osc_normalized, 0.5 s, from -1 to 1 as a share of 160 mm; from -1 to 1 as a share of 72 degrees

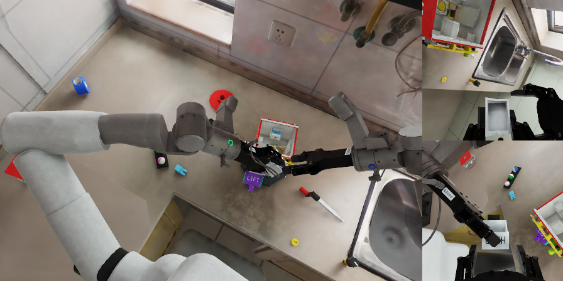R 393 -39 370, -28 73 -62, 81 -17 -56, 60. L 377 -3 349, 30 -73 -61, 45 -46 77, 32. Camera 99 26 1024, 36 19 -91, 47 -88 0

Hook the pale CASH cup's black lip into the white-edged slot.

[-0.067, 0.161, -0.142, 0.006, -0.004, 0.003, -0.68, 0.001, 0.002, -0.002, 0.000, 0.000, 0.000, 1.00]
